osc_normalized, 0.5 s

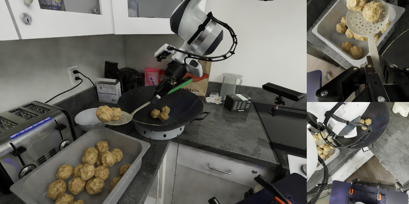R 498 140 240, -11 73 -68, 91 -19 -36, 17. Camera 47 362 492, 80 -39 -46, -44 -90 1

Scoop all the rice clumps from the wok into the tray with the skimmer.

[-0.336, 0.298, -0.053, -0.016, 0.000, 0.213, 1.00]
